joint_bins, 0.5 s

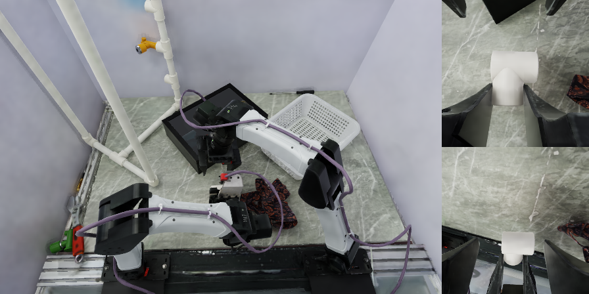R joints 50 121 118 -73 -4 42, 256 53 155, 10 22 -97, 15 -97 -21, 74. L joints -82 100 66 -63 -64 -86, 177 49 114, 88 19 -44, 11 -98 -19, 33. Camera -141 32 851, 57 0 -82, -2 -100 -2

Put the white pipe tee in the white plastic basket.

128 128 127 128 127 127 217 128 128 127 128 128 128 50
